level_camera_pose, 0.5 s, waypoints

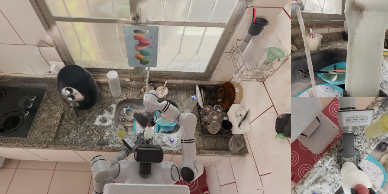R 41 1035 452, -1 100 1, -66 -1 75, 29. L 26 1249 438, 69 31 66, 69 0 -72, 62. Camera 1281, 1 84 54, 100 -2 0
R510759363499600501434499575029 L506812360569531566569500428062

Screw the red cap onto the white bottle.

R511760363500600500540500592015 L506812360569530566570500428045
